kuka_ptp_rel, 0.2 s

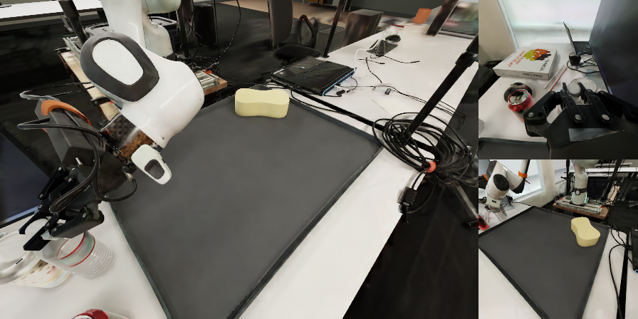R joints -23 43 -6 -92 -92 131 -49, 620 -504 181, 7 -92 -38, -100 -7 0, 31. Camera 910 -357 469, -51 46 -72, 67 74 1

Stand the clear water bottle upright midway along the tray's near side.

PTP_REL {A1 0.46, A2 0.08, A3 -0.49, A4 0.07, A5 0.38, A6 0.08, A7 -0.16}
GRIP(0.0)
